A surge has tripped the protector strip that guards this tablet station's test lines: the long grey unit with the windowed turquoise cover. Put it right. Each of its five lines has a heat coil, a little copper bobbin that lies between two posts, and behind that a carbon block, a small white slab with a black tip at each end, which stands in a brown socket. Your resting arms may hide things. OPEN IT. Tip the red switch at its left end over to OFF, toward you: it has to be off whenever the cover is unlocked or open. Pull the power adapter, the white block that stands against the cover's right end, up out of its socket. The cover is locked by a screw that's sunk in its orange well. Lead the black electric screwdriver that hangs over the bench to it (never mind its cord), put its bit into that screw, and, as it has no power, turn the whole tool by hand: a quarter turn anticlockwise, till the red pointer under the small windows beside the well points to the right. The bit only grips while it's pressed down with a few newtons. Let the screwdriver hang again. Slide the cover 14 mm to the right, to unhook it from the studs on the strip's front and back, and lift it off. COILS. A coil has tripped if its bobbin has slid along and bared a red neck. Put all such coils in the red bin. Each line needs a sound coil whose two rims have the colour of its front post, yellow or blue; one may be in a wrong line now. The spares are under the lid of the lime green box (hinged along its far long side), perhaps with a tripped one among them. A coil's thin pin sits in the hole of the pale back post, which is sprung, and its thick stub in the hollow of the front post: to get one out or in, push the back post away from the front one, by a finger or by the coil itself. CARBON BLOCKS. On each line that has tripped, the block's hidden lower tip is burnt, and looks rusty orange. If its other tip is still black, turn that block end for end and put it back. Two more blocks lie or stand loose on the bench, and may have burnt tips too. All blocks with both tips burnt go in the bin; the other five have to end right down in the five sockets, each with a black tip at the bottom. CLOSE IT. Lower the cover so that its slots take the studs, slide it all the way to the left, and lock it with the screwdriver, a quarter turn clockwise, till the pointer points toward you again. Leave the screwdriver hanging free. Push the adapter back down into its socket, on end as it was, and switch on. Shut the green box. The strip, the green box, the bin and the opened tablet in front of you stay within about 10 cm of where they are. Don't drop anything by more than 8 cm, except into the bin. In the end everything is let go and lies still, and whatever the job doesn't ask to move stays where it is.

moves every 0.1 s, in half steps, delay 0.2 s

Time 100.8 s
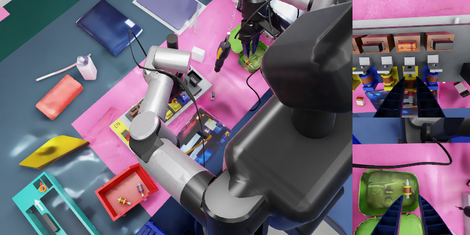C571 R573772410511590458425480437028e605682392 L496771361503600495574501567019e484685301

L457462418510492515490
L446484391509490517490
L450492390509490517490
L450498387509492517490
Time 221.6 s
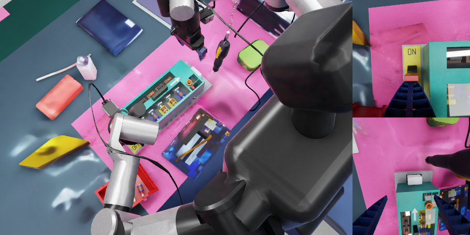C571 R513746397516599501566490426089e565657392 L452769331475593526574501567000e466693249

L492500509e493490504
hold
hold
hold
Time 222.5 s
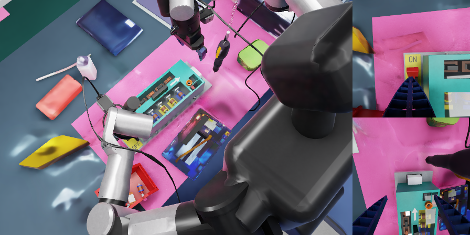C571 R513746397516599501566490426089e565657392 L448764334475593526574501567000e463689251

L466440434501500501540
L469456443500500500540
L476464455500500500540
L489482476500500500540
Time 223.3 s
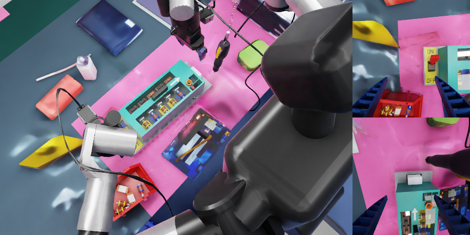C571 R513746397516599501566490426089e565657392 L440747319474593527574501567093e459675235

hold
hold
hold
hold
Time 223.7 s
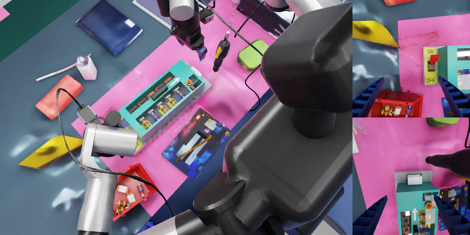C571 R513746397516599501566490426089e565657392 L440747319474593527574501567101e459675235

hold
hold
hold
hold
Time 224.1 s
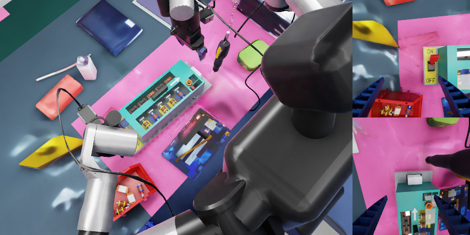C571 R513746397516599501566490426089e565657392 L440747319474593527574501567101e459675235

hold
hold
hold
hold
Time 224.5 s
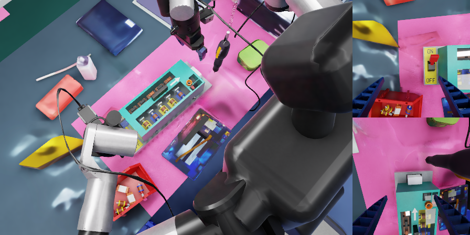C571 R513746397516599501566490426089e565657392 L440747319474593527574501567101e459675235

hold
hold
hold
hold
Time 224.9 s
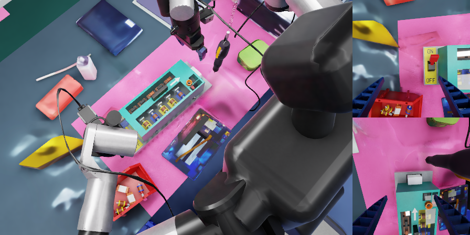C571 R513746397516599501566490426089e565657392 L440747319474593527574501567101e459675235

done
